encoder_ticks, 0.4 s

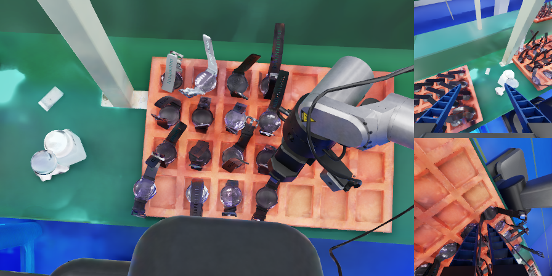R joints -70 -56 86 -99 84 -64 -93, 255 -139 72, -33 14 -93, -77 53 35, 19. L joints 33 25 56 -125 -88 -77 -37, 240 422 234, 75 -28 -60, -37 -93 -2, 102. Camera 124 -11 1142, 18 1 -98, 7 -100 0
1253,1410,3021,921,2999,1323,989,19,2420,2330,2688,631,1044,1177,1632,102

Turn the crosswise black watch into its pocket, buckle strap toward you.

1230,1386,3005,908,2972,1296,984,20,2420,2330,2688,631,1044,1177,1632,102
